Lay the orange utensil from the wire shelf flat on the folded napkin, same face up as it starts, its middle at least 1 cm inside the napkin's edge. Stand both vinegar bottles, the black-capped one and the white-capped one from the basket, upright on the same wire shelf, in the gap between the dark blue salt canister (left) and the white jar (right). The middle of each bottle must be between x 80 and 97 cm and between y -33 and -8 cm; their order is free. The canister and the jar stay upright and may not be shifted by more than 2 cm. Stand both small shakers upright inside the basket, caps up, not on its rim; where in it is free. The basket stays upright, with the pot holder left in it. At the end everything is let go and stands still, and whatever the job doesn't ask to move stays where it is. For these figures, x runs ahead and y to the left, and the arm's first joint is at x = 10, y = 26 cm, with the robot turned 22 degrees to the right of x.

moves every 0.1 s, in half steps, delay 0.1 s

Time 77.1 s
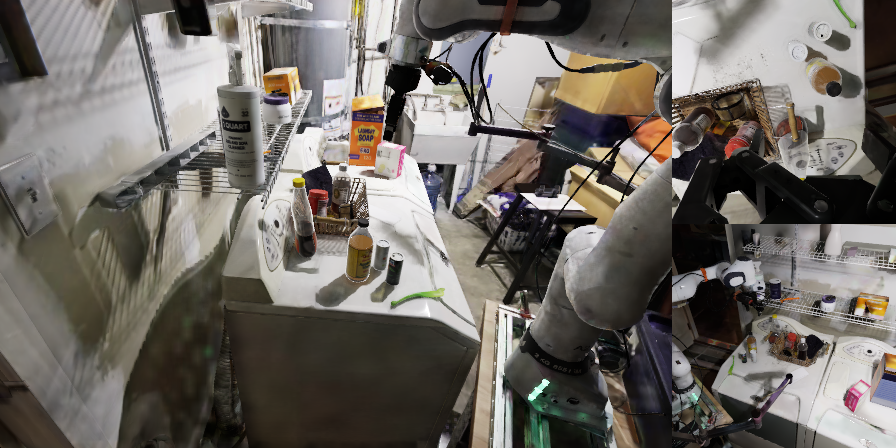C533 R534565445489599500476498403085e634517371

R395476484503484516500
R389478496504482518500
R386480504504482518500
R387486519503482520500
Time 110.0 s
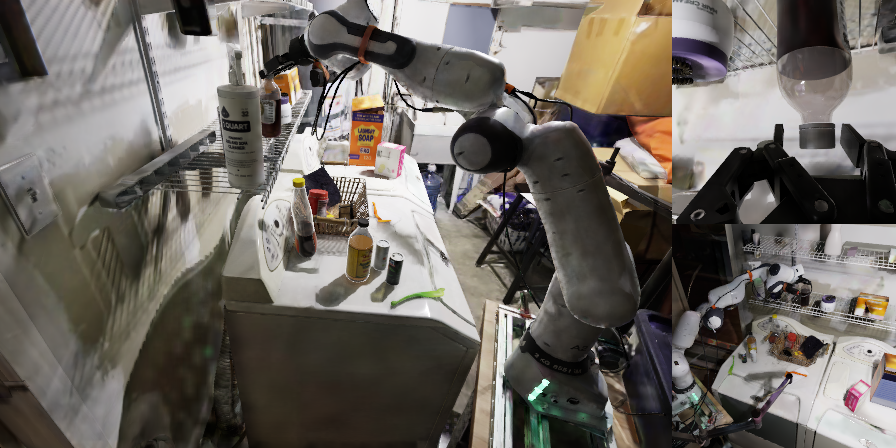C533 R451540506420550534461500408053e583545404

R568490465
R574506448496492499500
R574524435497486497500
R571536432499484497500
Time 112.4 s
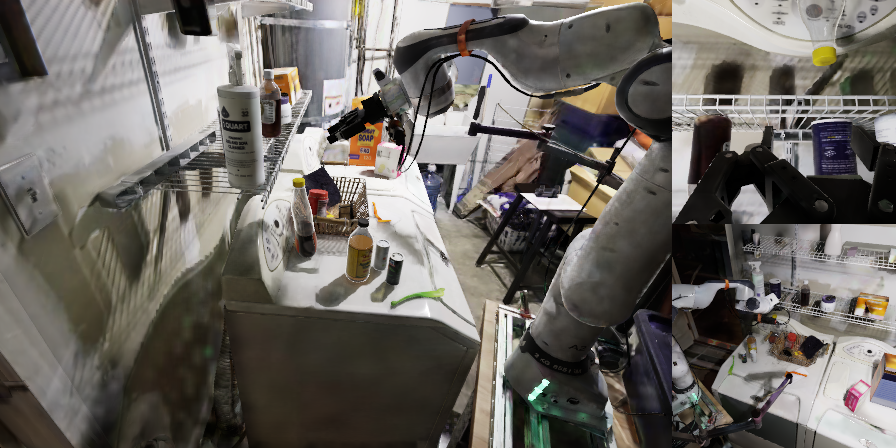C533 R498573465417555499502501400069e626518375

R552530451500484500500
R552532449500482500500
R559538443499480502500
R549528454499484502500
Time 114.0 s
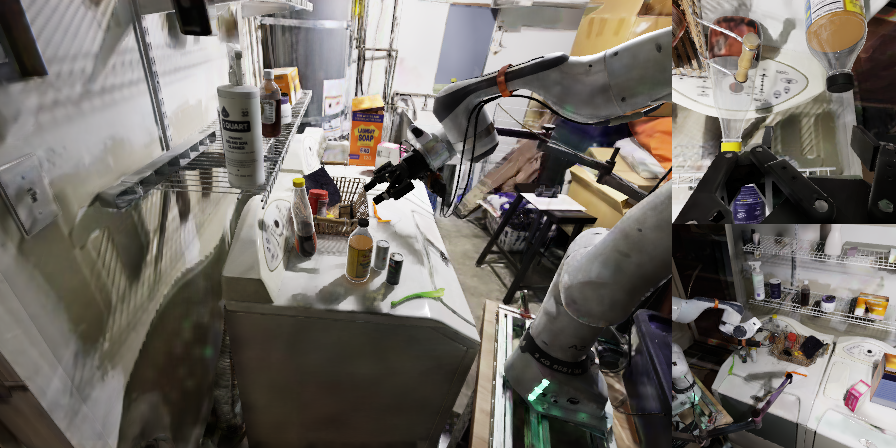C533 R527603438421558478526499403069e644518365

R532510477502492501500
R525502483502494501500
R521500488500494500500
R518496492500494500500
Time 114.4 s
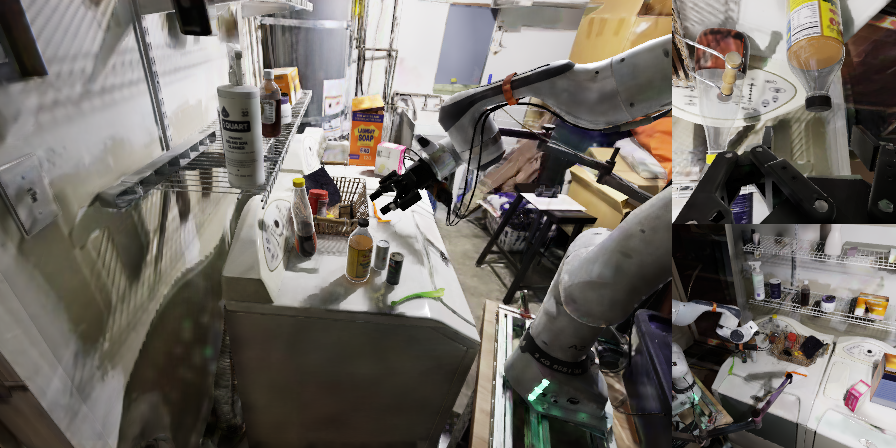C533 R531607434422558476528499404069e646519363

R517496493500494500500
R517496495502494501500
R518496496502494501500
R518496496502494501500
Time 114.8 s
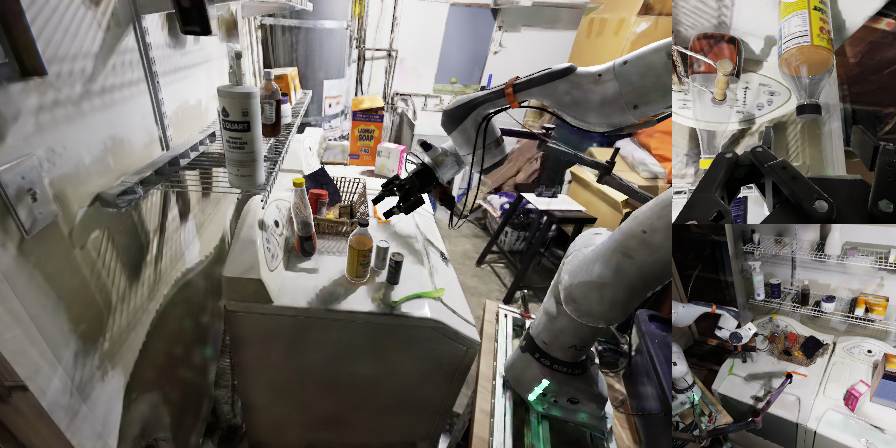C533 R533609432422558475530499404069e647519362

R515492499
R510488501
R507486505
R506484506
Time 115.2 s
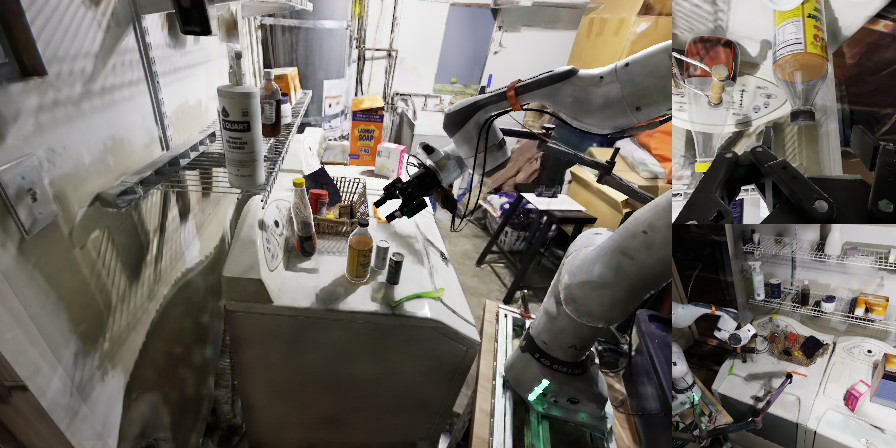C533 R534611431422557475530499405069e648519362

R506484506
R506484506
R504484508
R499488508
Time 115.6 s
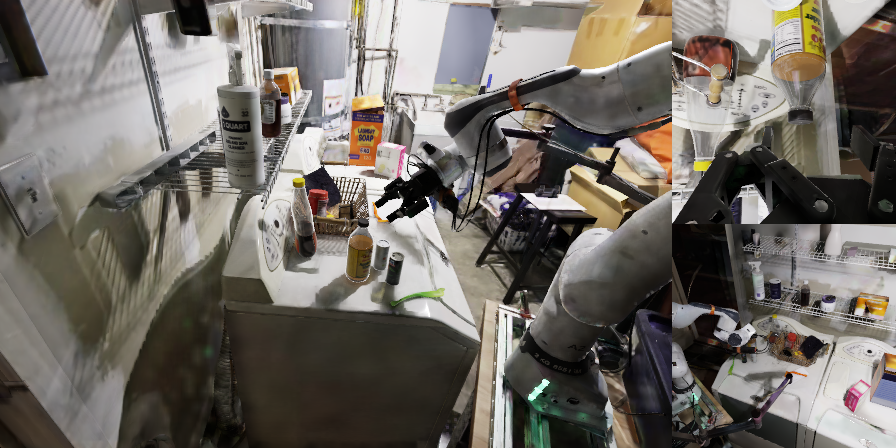C533 R535610431422557474531500405069e648519361

R495492507
R494496504
R495500502
R495502502
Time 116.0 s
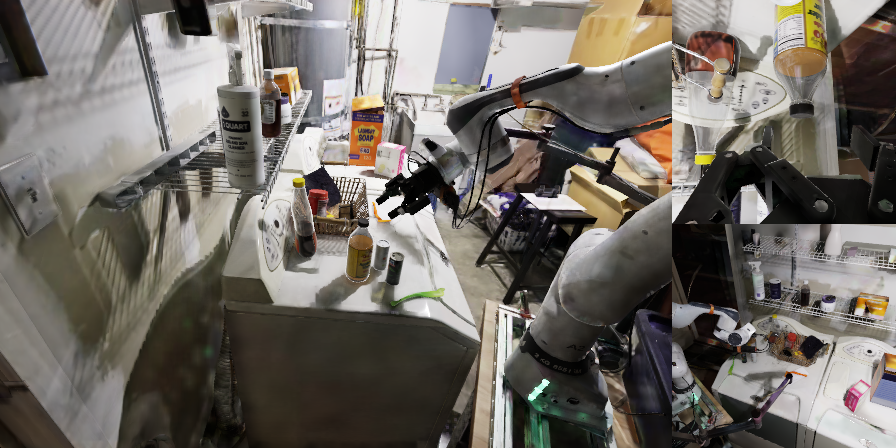C533 R535608431422557474532501405069e649519361

R497504501
R497506501
R499506502
R499504504
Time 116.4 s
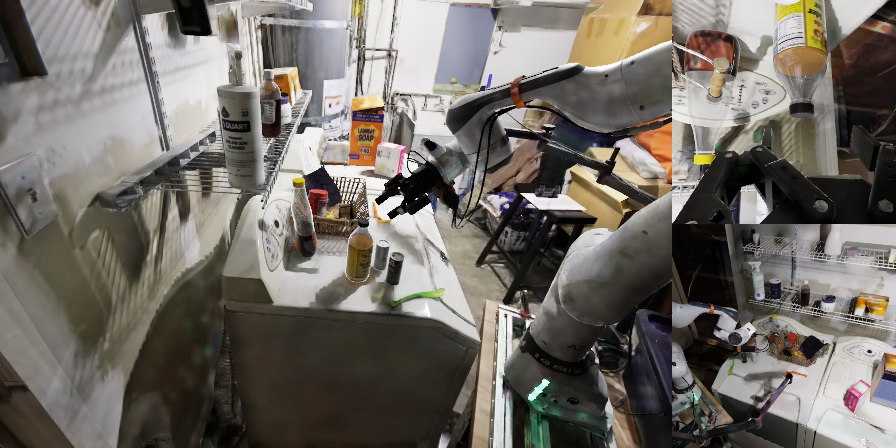C533 R535608431422557474532501405069e648519361

hold
hold
hold
hold
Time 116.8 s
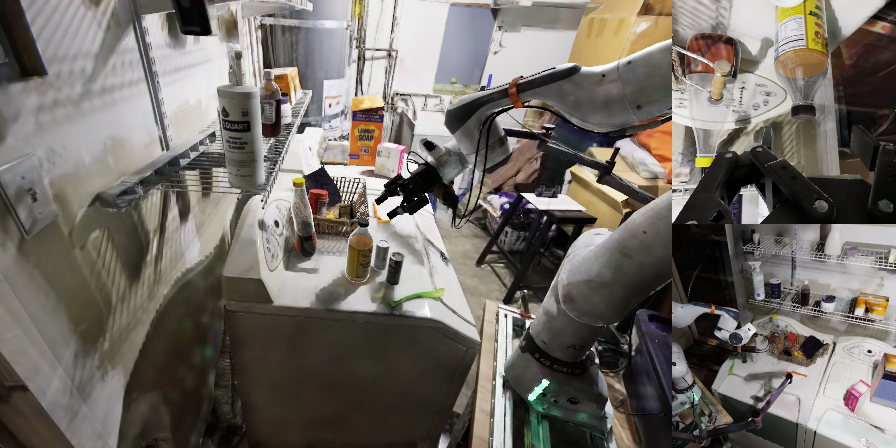C533 R535609432423558474532500405069e647519361

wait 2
R489506494
R479514493
R458530487
R440542485
R431548486
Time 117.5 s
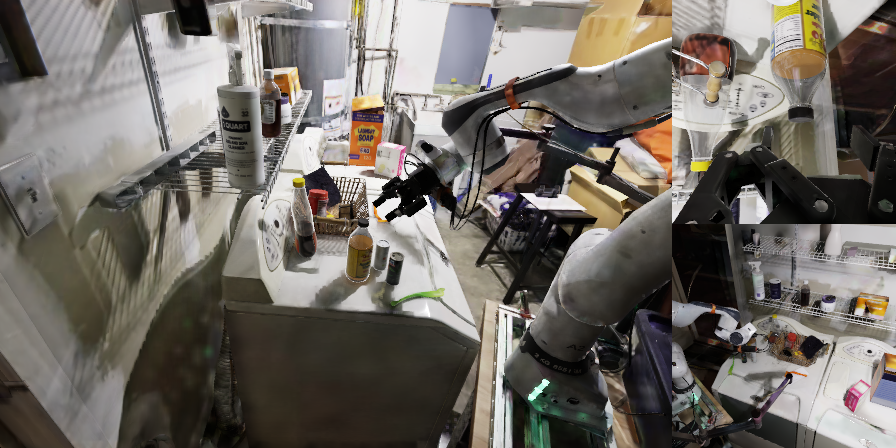C533 R532611429423557472533498405069e645518363

R431550490
R448540498
R464528504506502502500
R478516509506504502492
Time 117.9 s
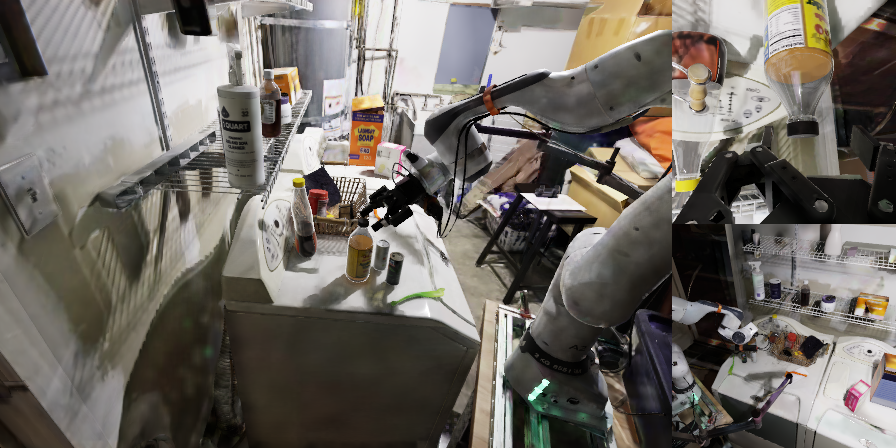C533 R524617427424558471533496406069e640518367

R486508510508504503492
R490504509508504503487
R491504507508504503493
R492504506508504503487
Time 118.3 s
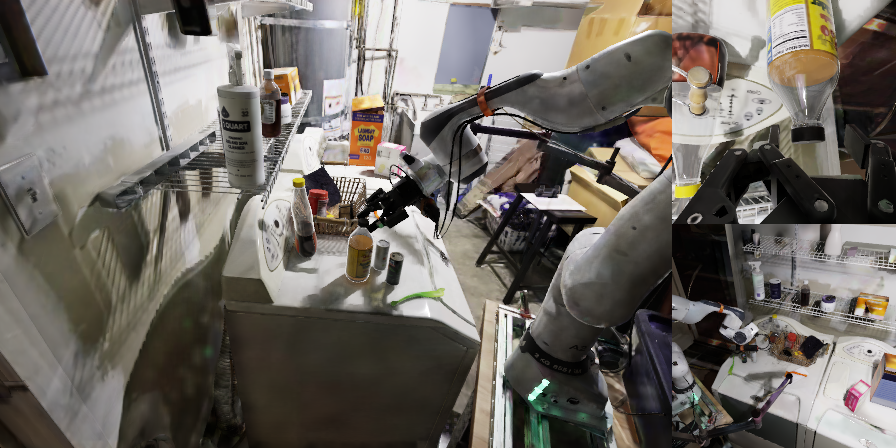C533 R523617427424558471533496406054e638517368

R492506506508504503492
R493506502506502502460
R498506499504502501460
R502504501502500501460
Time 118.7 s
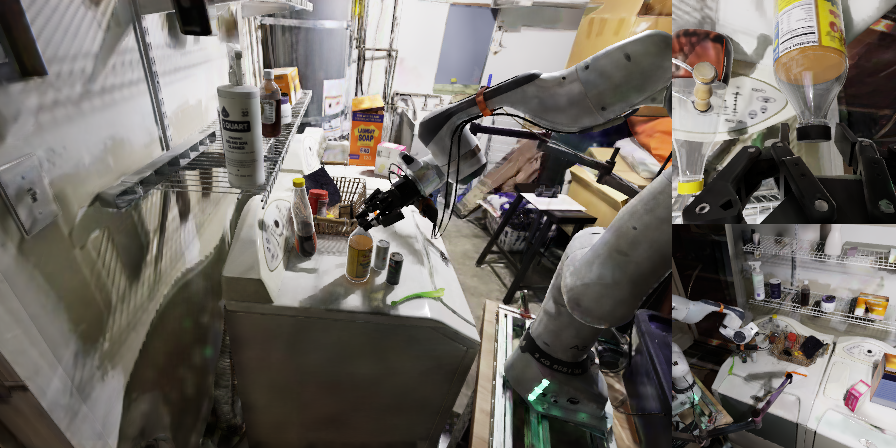C533 R522617428423558474532500405033e638517368

R504502499500500500467
R506502500500500500469
R504502499500500500469
R504492499500500500469
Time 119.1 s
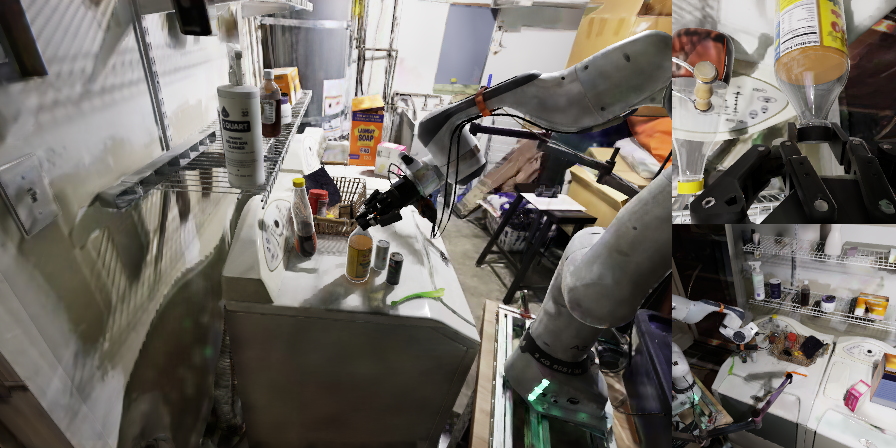C533 R522617428423558474532500405031e638517369

R504484499
R504454499
R504426499
R504384499
R500344500
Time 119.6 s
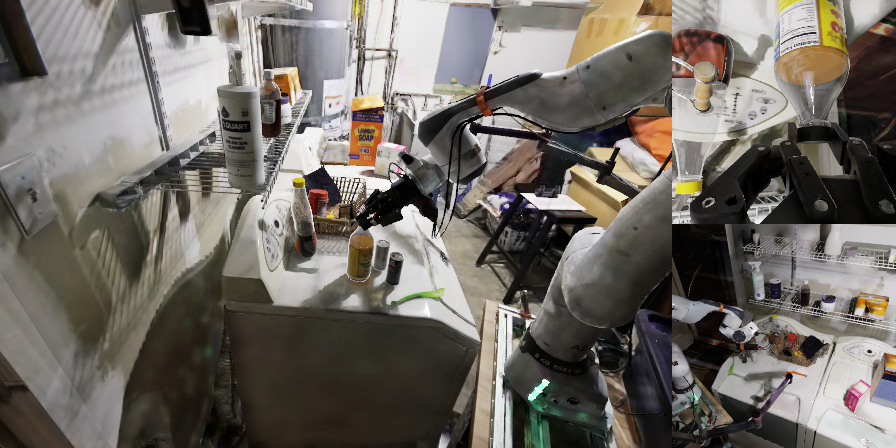C533 R522616428424559474533500406031e639518368

R498356499
R498366495496502505490
R501386490494500504490
R501414490493498502490
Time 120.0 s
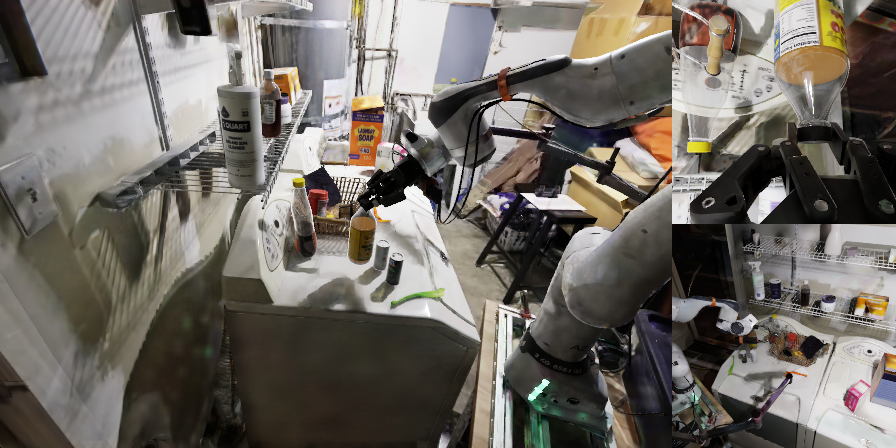C533 R522602429423559476531502405031e645518363

R503434492495498502490
R502448494
R502454494
R500456494
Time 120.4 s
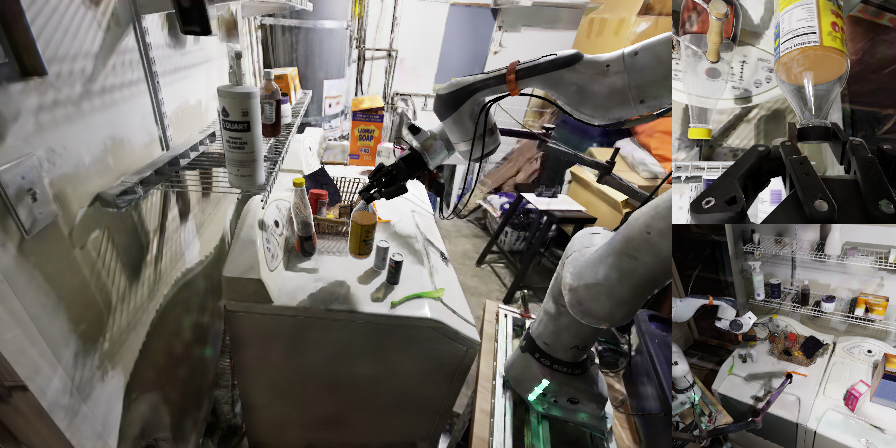C533 R522598429422558476531502405031e648519362

R500456494
R500458494
R501468496
R501482496
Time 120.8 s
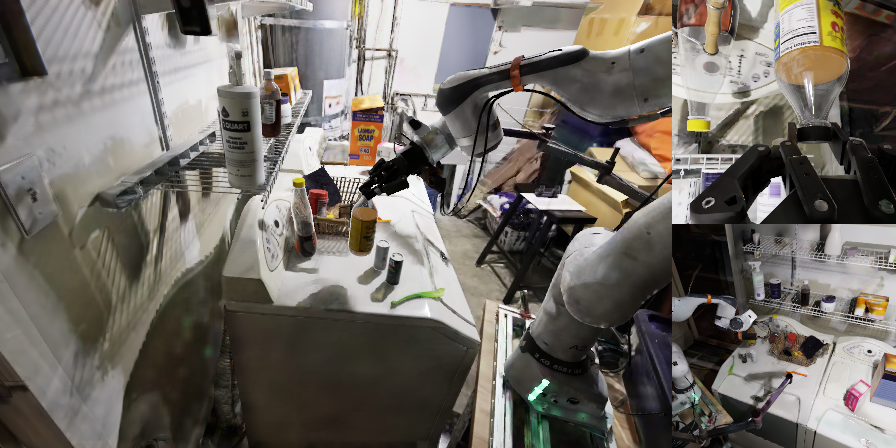C533 R522594428422557474532501405031e648519360

R501496498
R500506500
R497508501
R497508501
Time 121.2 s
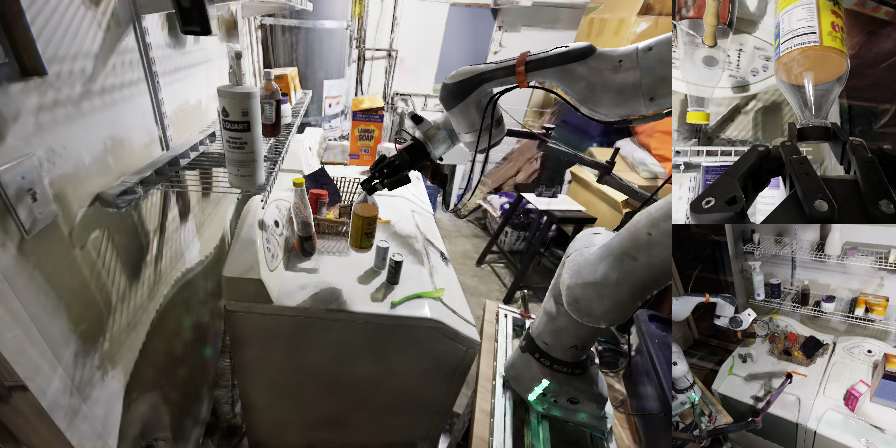C533 R522592428422557474532500405031e649519359

R497508501
R497508501
R497506501
R497504501
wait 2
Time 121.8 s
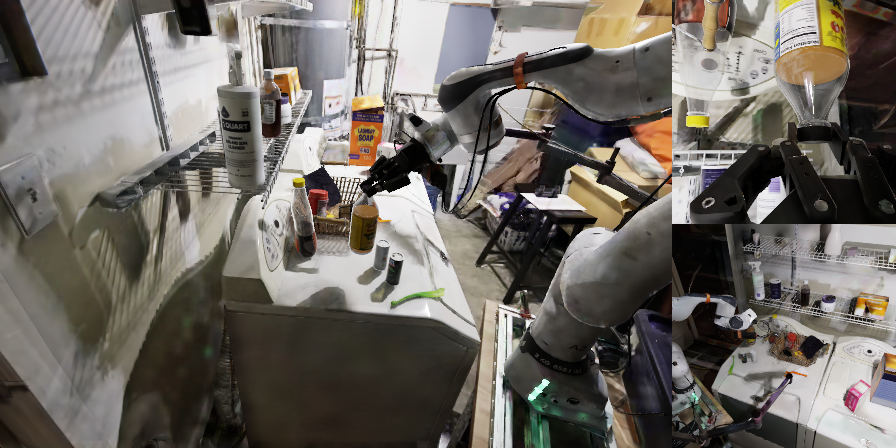C533 R522593428422557474532499405031e648519360

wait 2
R494490504
R491484507500502500490
R479462516500506500490
R468446525500510500490
R452420538501516498490
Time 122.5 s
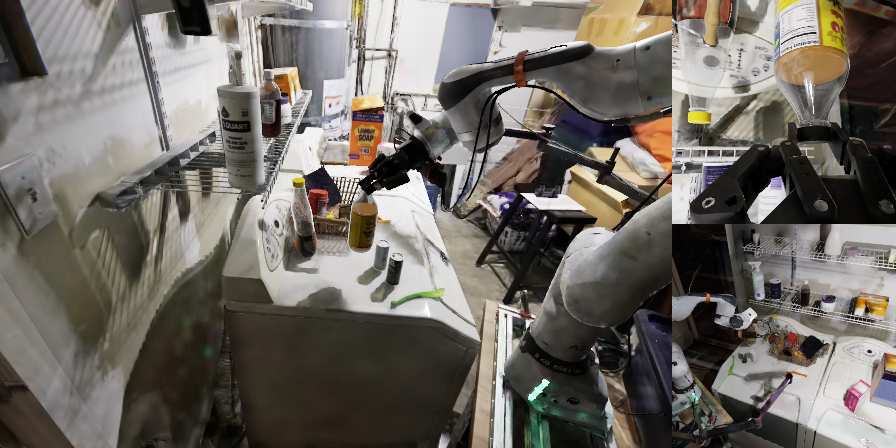C533 R521589429422557475531500405031e648519360

R441402551501520498490
R430392564501524498490
R423388572501528498490
R416392580501530498490
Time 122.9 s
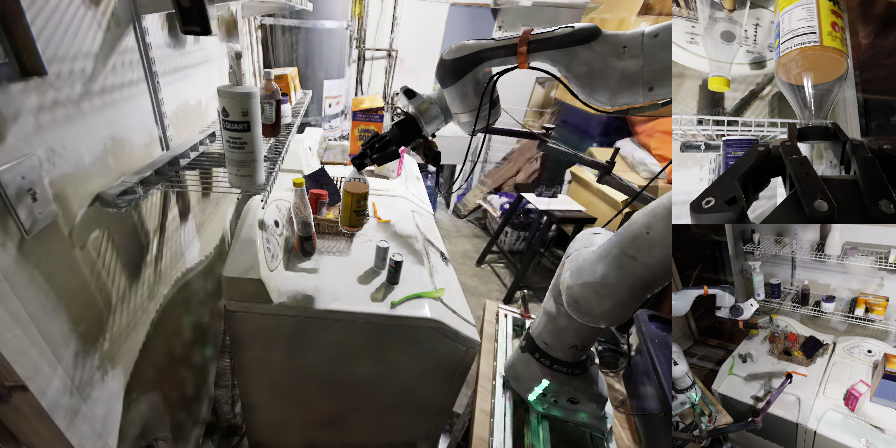C533 R514576433420556481523500403031e646519360

R411396587501532498490
R409400595501534498490
R407402600501536498490
R403402603501538498490
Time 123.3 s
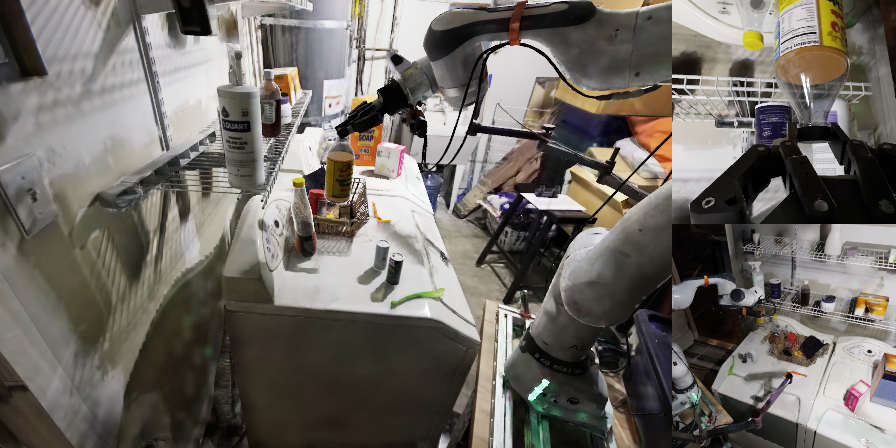C533 R503560442418557492509500400031e640518363

R402402607501538498490
R399402608500540500490
R398402612500540500490
R403416605499536502490
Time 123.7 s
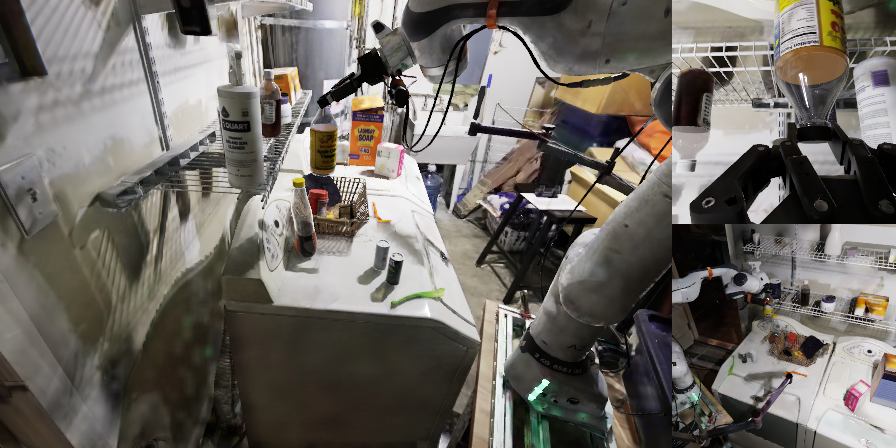C533 R491546454419558506492500400031e630517369

R405430600501532503490
R411444589501528504490
R405460581502522505490
R398472572502516505490
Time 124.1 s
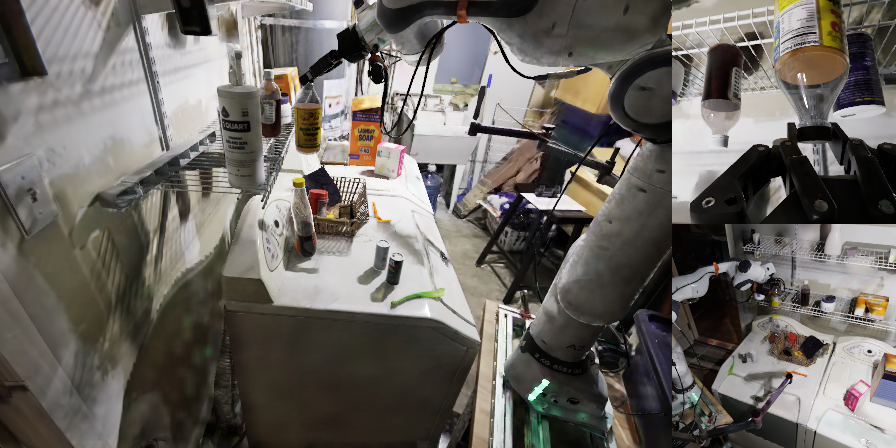C533 R479536465422559518477499403031e618519378

R396480565502512505490
R391488561502508505490
R386492557502506505490
R386494551502504505490
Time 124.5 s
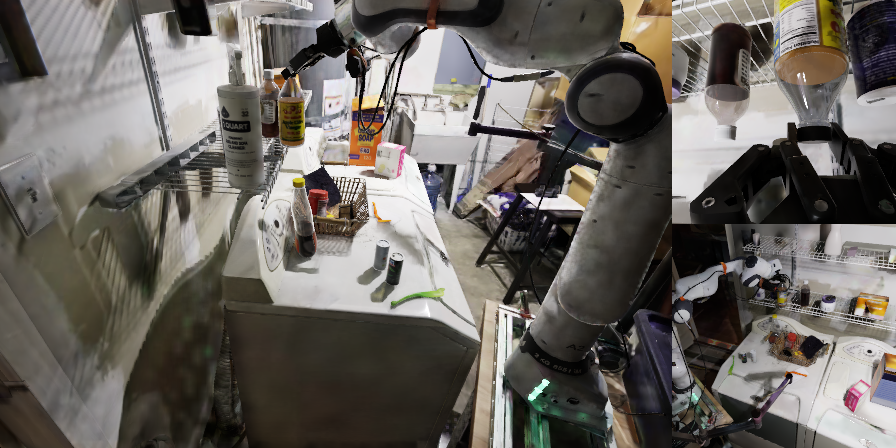C533 R469535471422559521473499404031e609523384

R405494538503502503490
R416498534
R428500529
R436498526
